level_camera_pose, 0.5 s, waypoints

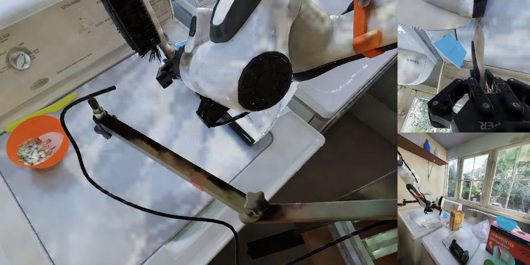R -57 439 413, -39 62 68, -74 23 -63, 23. Camera 533, 0 89 46, 100 0 0
R486610353461562568426523437023

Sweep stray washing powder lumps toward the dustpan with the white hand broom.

R486610352461563567426522436000
